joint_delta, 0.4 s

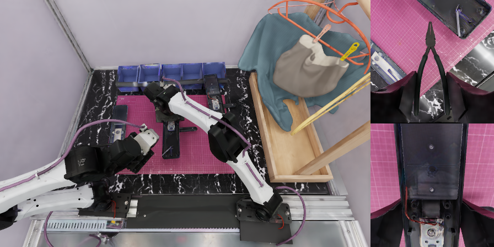R joints 50 141 129 -61 21 40, 364 74 67, 45 -1 -89, 11 -99 6, 70. L joints -64 45 45 -51 -24 -9, 148 159 175, 63 -32 -70, -64 -74 -23, 47. Camera -119 -28 857, 51 4 -86, 6 -100 -1

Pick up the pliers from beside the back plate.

R503520479523455499459 L500500500500500500454
